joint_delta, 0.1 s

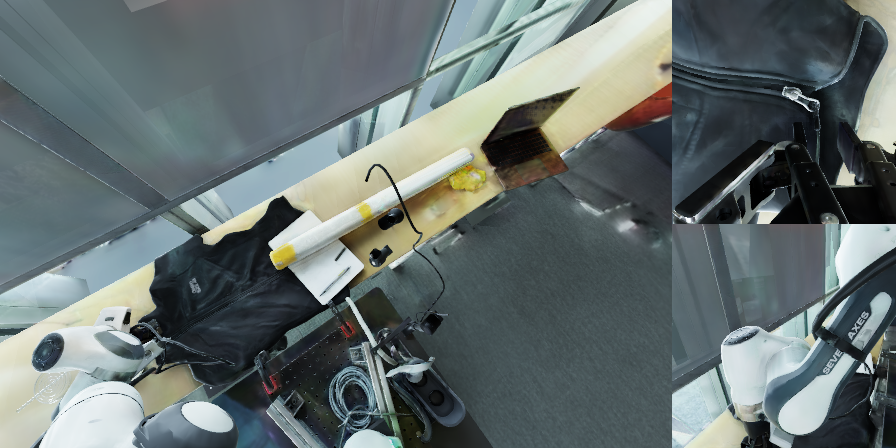R joints 35 59 0 -83 -2 143 22, 571 408 49, 1 1 -100, -26 97 0, 30. Camera 336 -93 986, 27 -18 -94, -51 -86 2

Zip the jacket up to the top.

R499418501449501461499499
